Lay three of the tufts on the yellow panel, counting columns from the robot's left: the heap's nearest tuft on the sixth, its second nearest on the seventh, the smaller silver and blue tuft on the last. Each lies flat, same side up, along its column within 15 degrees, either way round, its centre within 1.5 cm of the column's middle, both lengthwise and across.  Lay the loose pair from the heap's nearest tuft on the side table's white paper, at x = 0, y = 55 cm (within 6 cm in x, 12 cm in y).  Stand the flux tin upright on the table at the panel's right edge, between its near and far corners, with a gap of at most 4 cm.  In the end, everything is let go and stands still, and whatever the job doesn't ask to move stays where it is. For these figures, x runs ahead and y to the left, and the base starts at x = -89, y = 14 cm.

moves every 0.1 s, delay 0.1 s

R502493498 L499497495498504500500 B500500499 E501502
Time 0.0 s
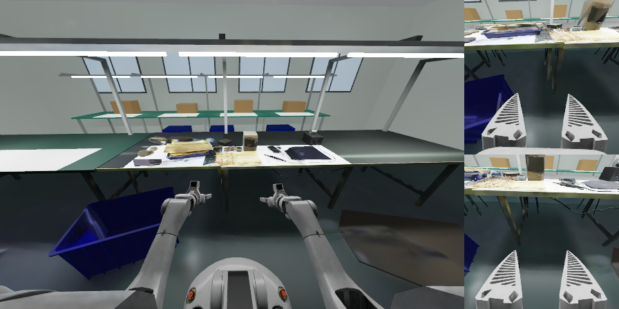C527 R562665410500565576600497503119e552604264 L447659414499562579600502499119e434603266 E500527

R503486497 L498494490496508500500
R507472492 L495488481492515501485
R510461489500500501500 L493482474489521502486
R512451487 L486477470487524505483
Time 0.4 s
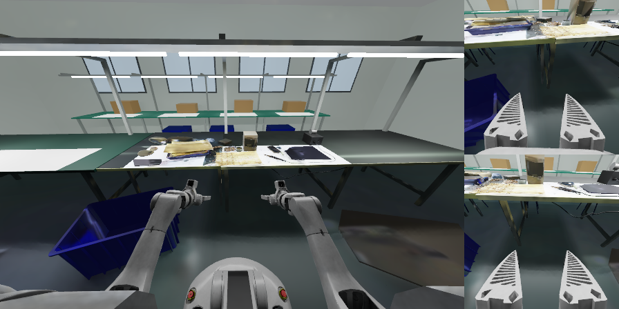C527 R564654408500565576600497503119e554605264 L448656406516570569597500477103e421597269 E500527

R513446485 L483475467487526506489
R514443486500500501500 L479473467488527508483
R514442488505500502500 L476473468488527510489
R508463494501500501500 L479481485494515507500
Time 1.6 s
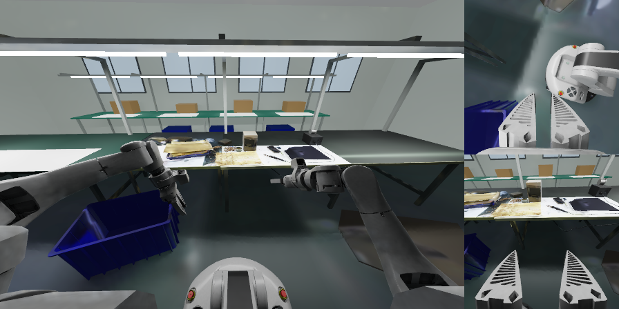C527 R572617398498565576600500503119e587598271 L437635361519598500521496402034e384534288 E500527

R502499501 L488462483503526513486e499437501
Re517492498 L490459484504526512491e501438497
Re523490496 L494462491505521509492e500452493
R504499500 L496467499506516507500e500464492
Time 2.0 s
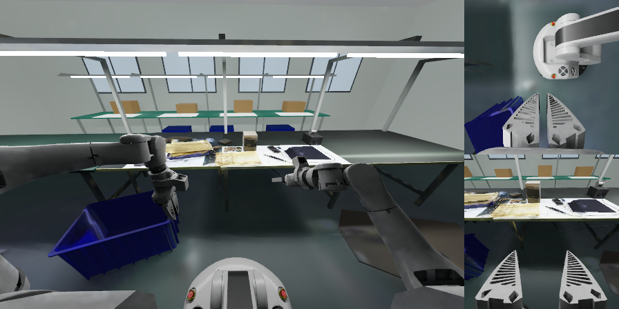C527 R573616399498564577600499503119e594596271 L432626349502600495487496401016e384516289 E500527

R499502498 L499476509506508503500
R498502499e510495498 L500488508504502500500
Re511494498 L499497503
hold
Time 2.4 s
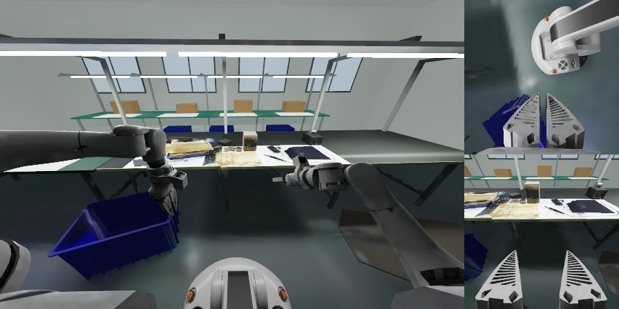C527 R573616398498564576600499503119e596594270 L432622350501600499483499401015e384510287 E502529

hold
E550614
E550613
E518568
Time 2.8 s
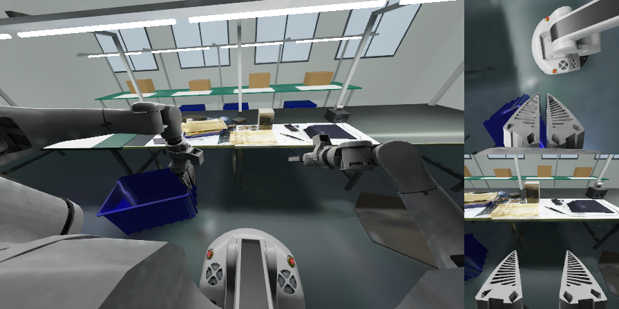C536 R591613391505565576600499494119e604590261 L446619356501600500475500403015e393507297 E508541

E500516
hold
B505498500
B510497500
B514495500
B518494500
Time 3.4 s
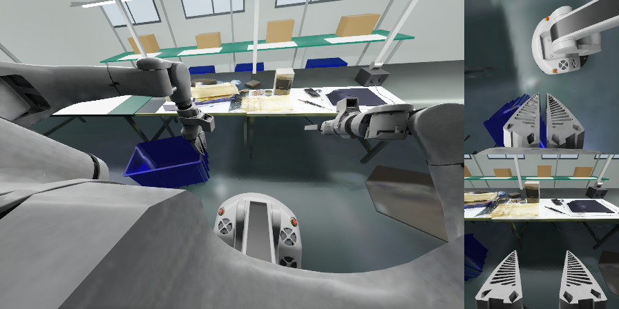C548 R602615382510565576599499488119e607592252 L456621357501600500468500405015e399509301 E511549

B520493500
B521493501
B521492501
B521492500
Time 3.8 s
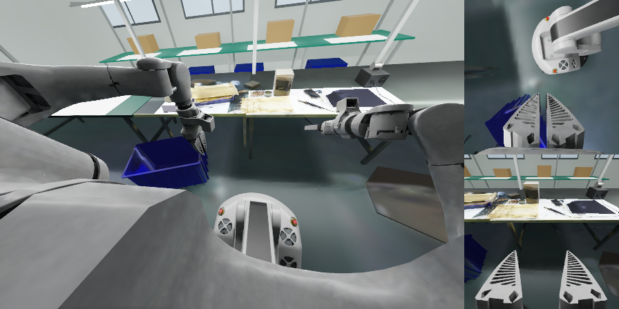C548 R597608384509565576599499489119e603586253 L451614357501600500469500405015e394502300 E511549

B521492500
B521492501
B521492501
B521492501
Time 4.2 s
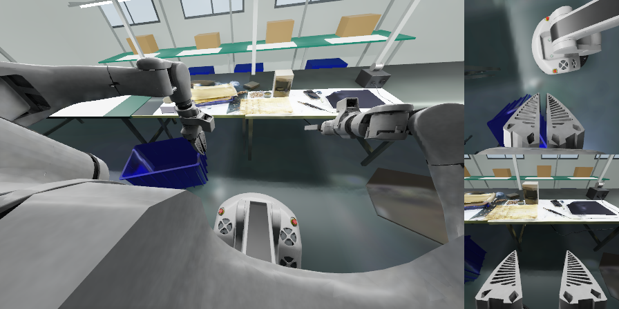C549 R601610385510565576599499487119e605588255 L455616360501600500468500405015e397504305 E511549

B521492501
B521492501
B521492501
B521492500
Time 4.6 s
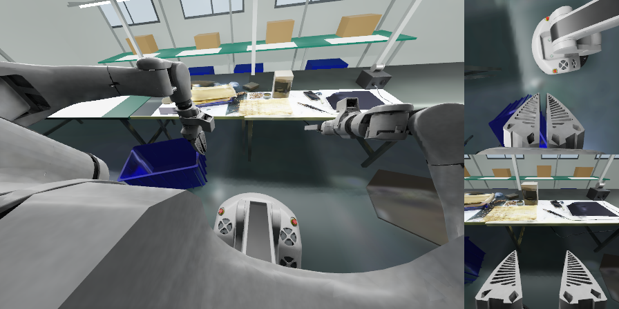C548 R602611386510565576599499488119e606589255 L455617361501600500468500405015e398505305 E511549

B521492500
B521492501
B521492501
B521492501
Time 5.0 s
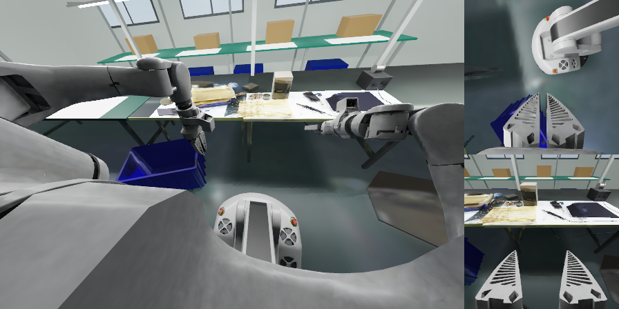C548 R604612385511565576599499487119e607589254 L457618361501600500467500406015e399506306 E511549

B521492501
B521492500
B521492500
B521492501
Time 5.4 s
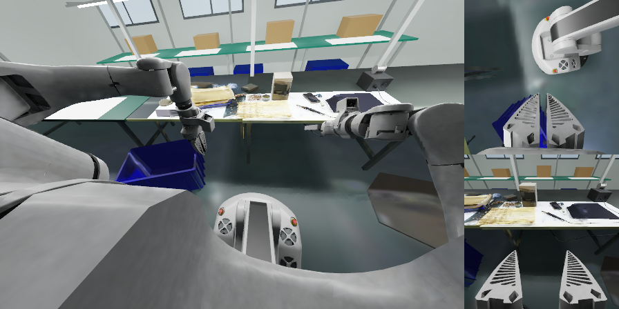C548 R602610382511565575599499486119e604588251 L455616359501600500467500406015e397504305 E511549

B521492501
B521492501
B521492501
B521492500
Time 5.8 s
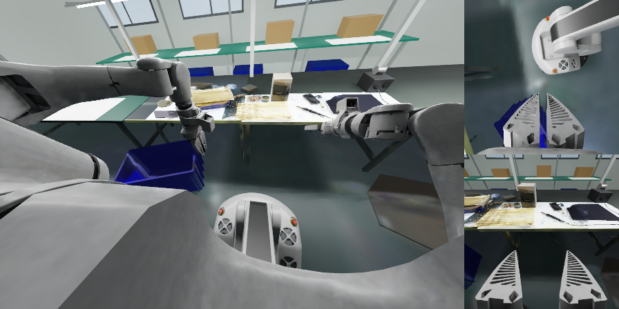C549 R599612385511565576599499487119e602590255 L452618361501600500467500405015e394506306 E511549

B521492501
B521492501
B521492501
B521492500
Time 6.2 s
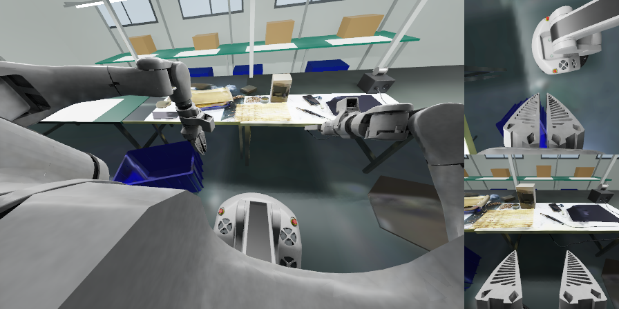C549 R603612383511565576599499487119e606589253 L456618360501600500467500406015e398506305 E511549

B521492500
B521492501
B521492501
B521492501
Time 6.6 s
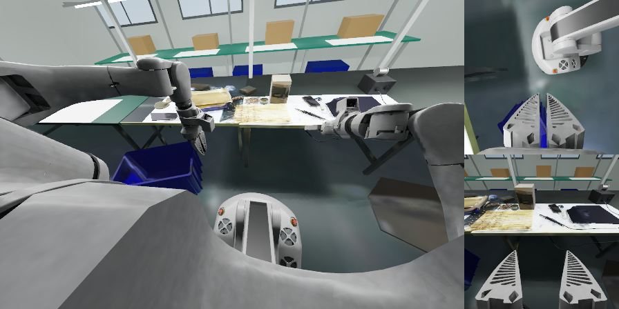C548 R600611384511565576599499487119e603588253 L453616360501600500467500406015e395505305 E511549

B521492501
B521492501
B521492500
B521492500
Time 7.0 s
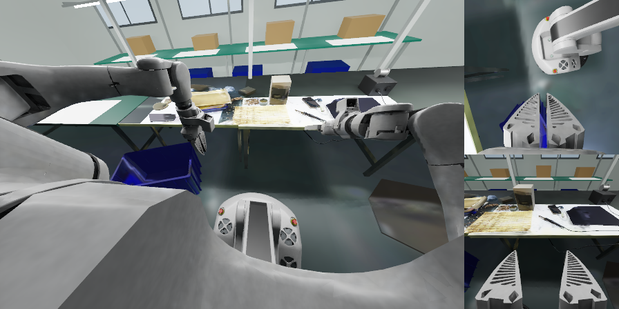C549 R602612387510565576599499487119e605590256 L455618363501600500468500405015e397506308 E511549

B521493501
B521493501
B521492501
B521492501
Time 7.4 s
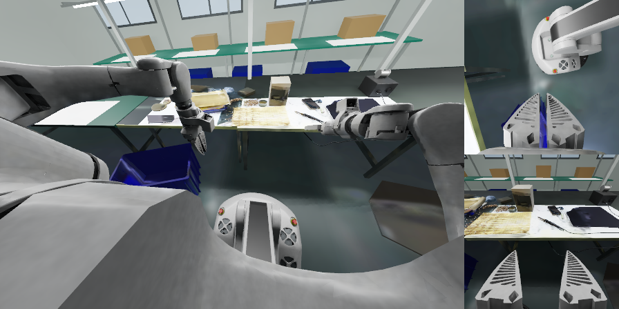C549 R599612383511565575599499486119e602589252 L452618360501600500467500406015e394506305 E511549

B521492501
B521492500
B521492500
B521492501
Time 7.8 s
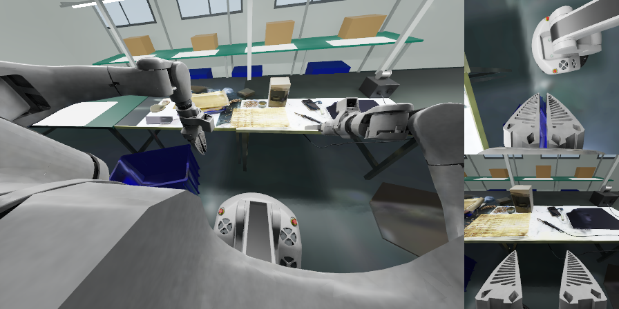C549 R602612381511565576599499486119e605590251 L455618358501600500467500406015e397506303 E511549

B521492501
B521492501
B521492500
B521492500
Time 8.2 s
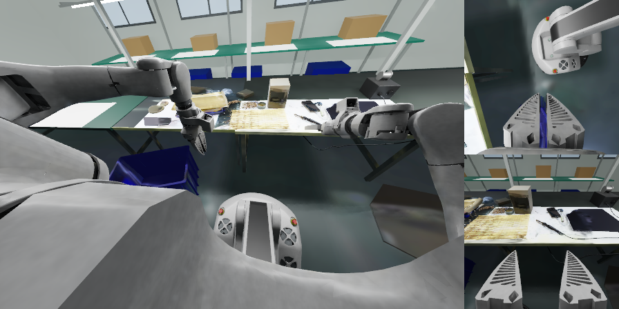C549 R601612384510565576599499487119e604590253 L454618360501600500468500405015e396506305 E511549

B521492501
B521492501
B521492501
B521492501
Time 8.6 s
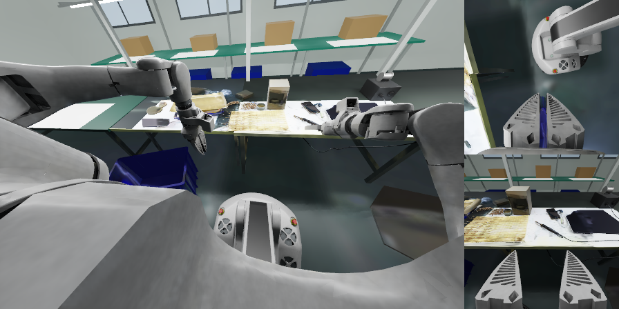C548 R600611386511565576599499487119e604588255 L454617362501600500467500405015e396505307 E511549

B521492501
B521492500
B521492501
B521492501
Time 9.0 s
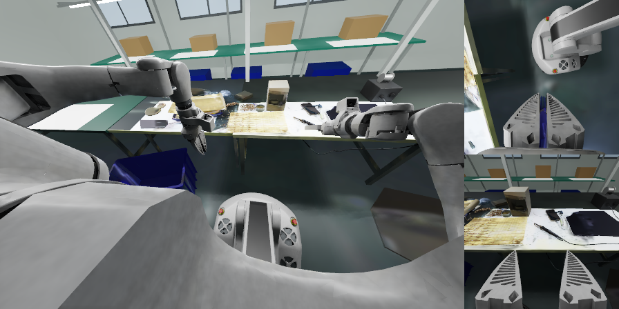C549 R601614380511565576599499487119e604591249 L454619356501600500467500405015e396508301 E511549

B521492501
B521492501
B521492500
B521492500
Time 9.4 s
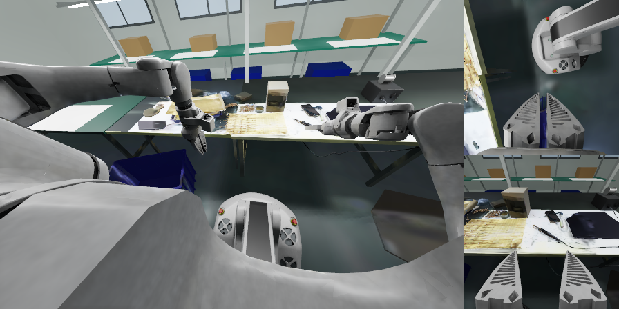C549 R600611383511565576599499487119e603588252 L453616359501600500467500405015e395505304 E511549

B521492501
B521492501
B521492501
B521492501
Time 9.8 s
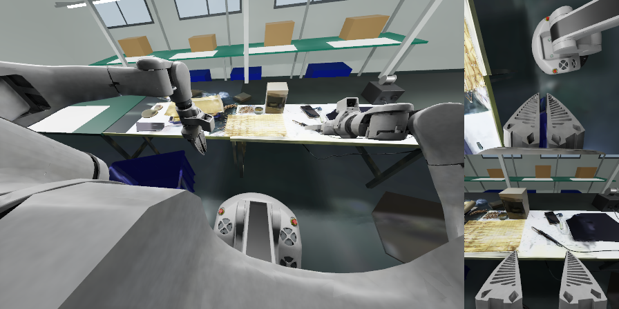C548 R599604386511565576599499487119e602582256 L452610362501600500467500406015e394499308 E511549

B521492500
B521492500
B521492501
B521492501
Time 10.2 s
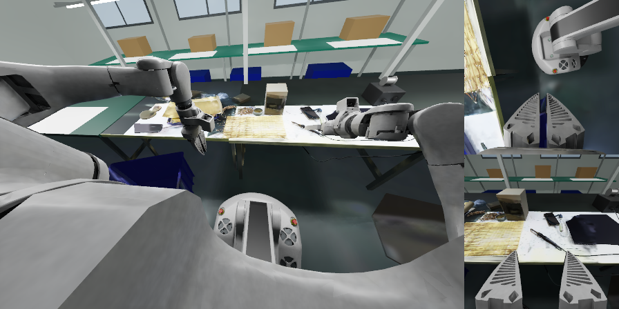C548 R596614384510565576599499487119e601592253 L450620359501600500468500405015e392508303 E511549

B521492501
B521492501
B521492500
B521492501
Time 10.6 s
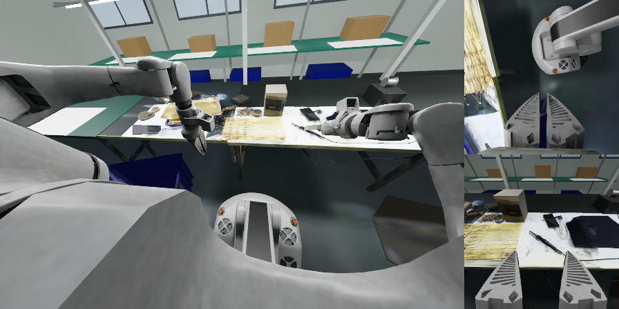C549 R602613385510565576599499487119e606591254 L456619360501600500468500405015e398507305 E511549

B521492501
B521492501
B521492500
B521492500
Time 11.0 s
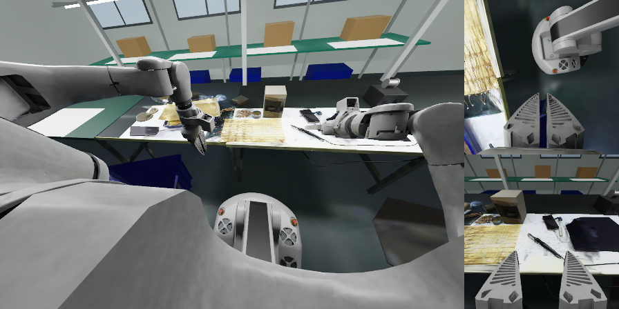C549 R602610385511565575599499486119e604587255 L455616362501600500467500406015e397504307 E511549

B521492501
B521492501
B521492501
B521492501
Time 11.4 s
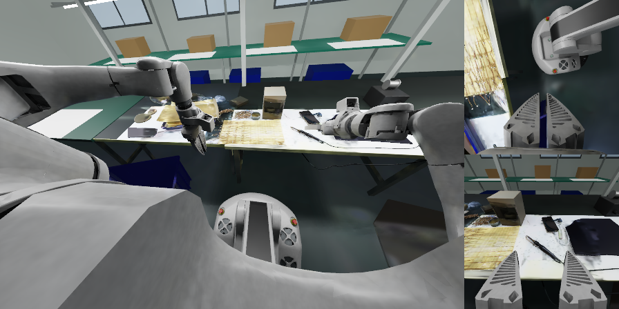C549 R601611383511565575599499486119e604589252 L454617360501600500467500406015e396505305 E511549

B521492500
B521492501
B521492501
B521492501
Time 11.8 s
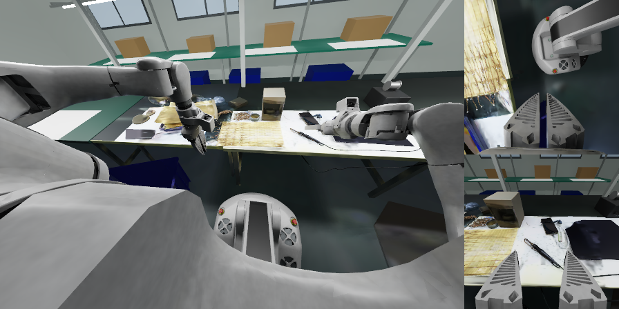C549 R601612383510565576599499487119e604590253 L454618359501600500467500405015e396507304 E511549

B521492500
B521492500
B521492501
B521492501
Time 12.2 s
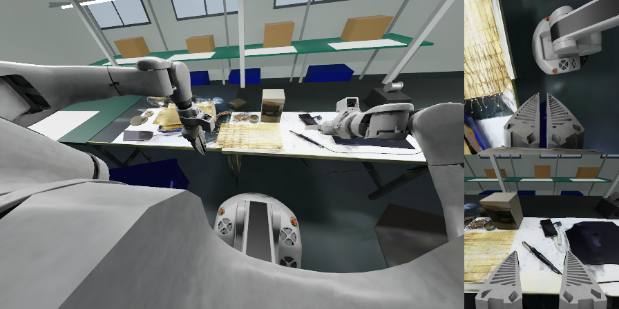C549 R596613382511565576599499487119e600590251 L450619358501600500467500405015e392507303 E511549

B521492501
B521492500
B521492500
B521492501
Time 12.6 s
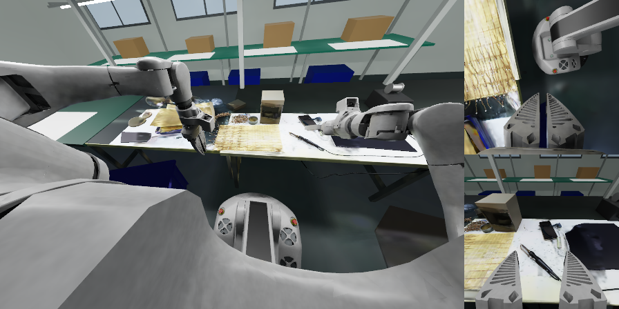C549 R603613381510565576599499487119e607591251 L457619356501600500468500405015e399507301 E511549

B521492501
B521492501
B521492501
B521492501
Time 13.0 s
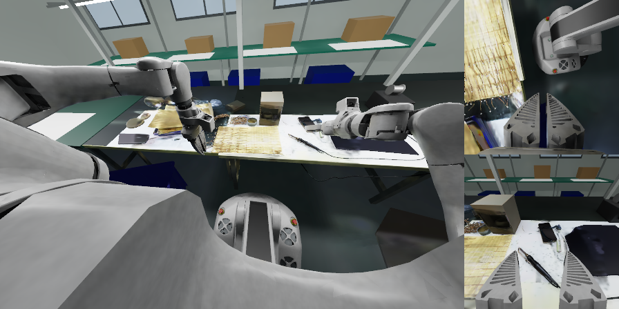C549 R601613381511565576599499487119e604590250 L454619357501600500467500406015e396507302 E511549

B521492501
B521492500
B521492500
B521492501
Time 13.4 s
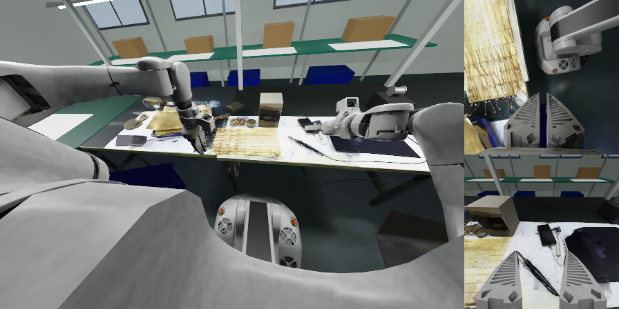C548 R600609387510565576599499487119e604587257 L453615362501600500468500405015e396504307 E511549

B521492501
B521492501
B521492501
B521492500
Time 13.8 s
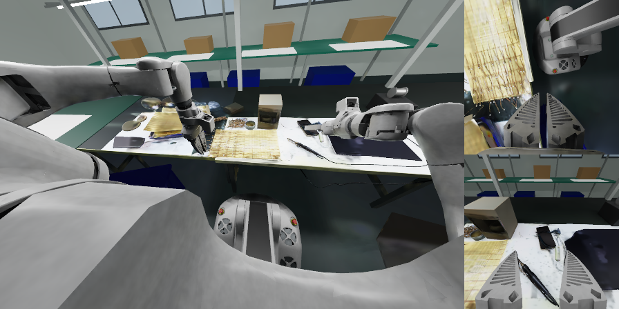C549 R601611382511565576599499487119e604589251 L454617358501600500467500406015e396505303 E511549

B521492500
B521492501
B521492501
B521492501
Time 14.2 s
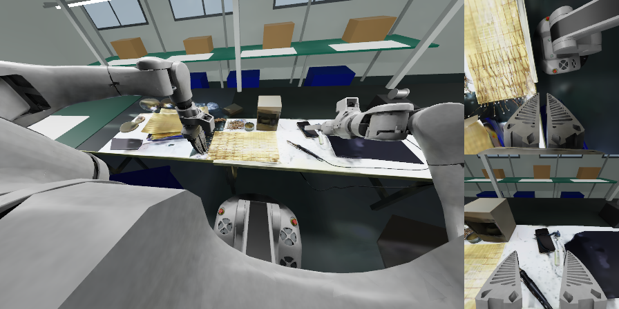C549 R601611383510565576599499488119e606589253 L455617358501600500468500405015e398505302 E511549

B521492500
B521492501
B521492501
B521492501
